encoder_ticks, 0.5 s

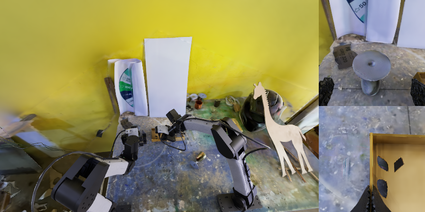R joints 33 126 88 -31 -30 -51, 360 28 39, -1 59 -81, 100 0 -2, 3. L joints -27 92 26 44 -27 -10, 382 194 109, 94 0 -35, 0 -100 0, 93. Camera -59 71 810, 68 -5 -73, -9 -100 -2
2427,3480,3053,1692,1702,1467,3,1739,3098,2342,2550,1746,1936,93

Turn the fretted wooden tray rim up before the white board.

2426,3502,3054,1723,1711,1472,0,1739,3098,2342,2550,1746,1936,94
